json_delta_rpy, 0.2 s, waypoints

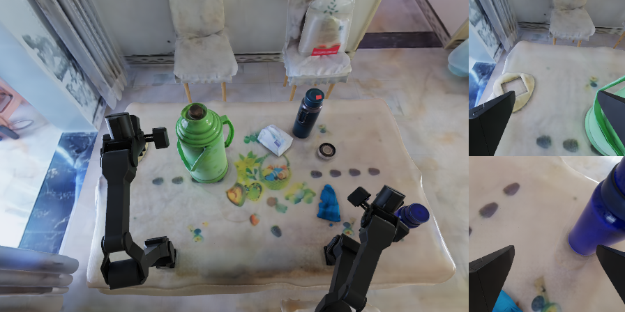R 133 -439 126, 38 -54 -75, -80 -60 3, 84. L 352 354 286, 75 13 -65, 14 -99 -3, 86. Camera -105 45 976, 47 1 -88, -1 -100 -1

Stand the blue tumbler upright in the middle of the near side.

{"right": {"position": {"x": -44.2, "y": -23.3, "z": 19.1}, "rotation": {"roll": -4.6, "pitch": -6.1, "yaw": -16.0}, "grip": 0.97}, "left": {"position": {"x": 0.0, "y": 0.1, "z": 0.0}, "rotation": {"roll": 0.0, "pitch": 0.0, "yaw": 0.1}}}
